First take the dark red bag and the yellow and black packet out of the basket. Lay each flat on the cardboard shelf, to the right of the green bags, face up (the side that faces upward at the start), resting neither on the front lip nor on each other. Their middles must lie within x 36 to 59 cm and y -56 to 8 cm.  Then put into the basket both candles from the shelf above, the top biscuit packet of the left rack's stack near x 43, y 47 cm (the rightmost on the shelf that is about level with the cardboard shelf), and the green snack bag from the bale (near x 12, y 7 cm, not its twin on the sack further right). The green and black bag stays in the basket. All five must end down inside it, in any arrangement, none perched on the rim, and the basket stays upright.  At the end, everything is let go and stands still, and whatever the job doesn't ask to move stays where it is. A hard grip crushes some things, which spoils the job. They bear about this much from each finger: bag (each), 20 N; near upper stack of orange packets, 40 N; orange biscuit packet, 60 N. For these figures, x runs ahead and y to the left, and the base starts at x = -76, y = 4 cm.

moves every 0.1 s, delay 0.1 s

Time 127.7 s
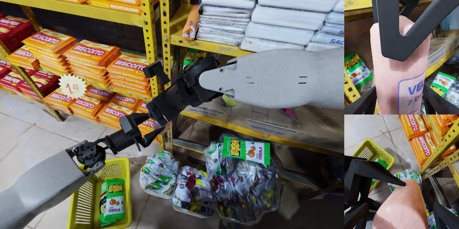C554 R491599328454582534566506575075e624549300 L491612327585495552551525418054e373606216 E500553

R507466493 L472532492
R507475498 L478529495497499502490
R514487503505501503500 L481526495496497502490
R521492505507502506500 L481525494495497501490
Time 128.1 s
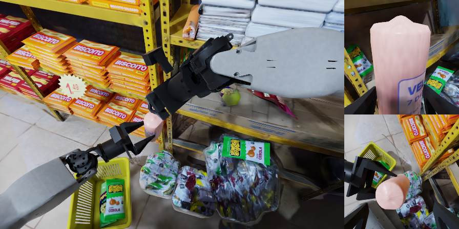C554 R493587326452580536565505576075e628544297 L483621324585496552552524418054e369601212 E500553

R529495505507503508500 L476531493493496501490
R522498505504502505500 L481527494494497502490
R520499505505502505500 L482528496493496502490
R520498505507502507500 L481529496491495502490
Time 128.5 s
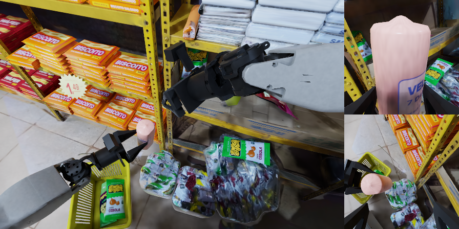C554 R502585328447572544567503574075e639547289 L476630321583501556555518418054e366596209 E500553

R525499505508502508500 L478534495489493502490
R522502506505502504500 L484528495492496502490
R521502506505502505500e520521478 L484528495492496502490
R520500506507502507500e522523474 L481529496491494502490
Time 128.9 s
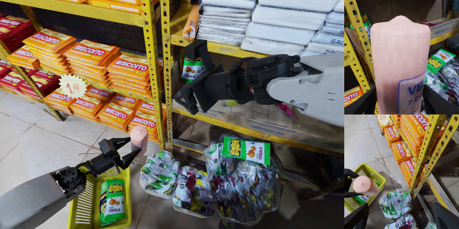C554 R509582331442562552568501573075e648551281 L469640320578509561561510421054e365592207 E500553

R526503505507502508500 L478535494489493503490
R524508504503503504500 L483528494491496503490
R521502505504503505500 L483527494492496502490
R520499506507501507500 L481528496491495501490
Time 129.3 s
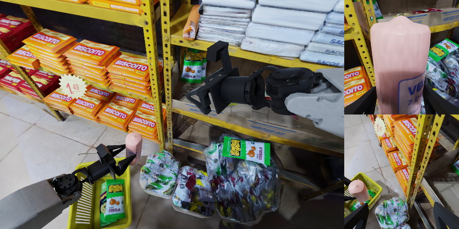C554 R517582333438552559569502572075e656557270 L463650318573519565566501425054e364590205 E500553

R525499506508502508500 L477535494489494502490
R523505506504503504500 L483528495492496503490
R521504505504502504500e513512476 L484527494492496503490
R521499505507501506500e513512473 L483529495490495502490
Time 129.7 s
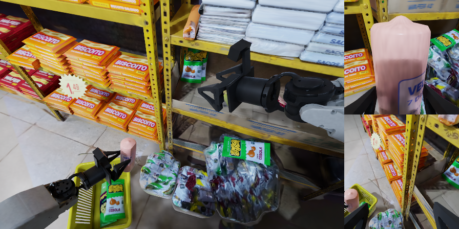C554 R525580335435540565571501571075e662559260 L456660316568528567571494430054e363588204 E500553

R526502506508503508500 L479535494489494502490
R522508505504503504500 L484527495492495502490
R520504504504502505500 L485527495492495502490
R521499505507501507500 L485530494491495502490
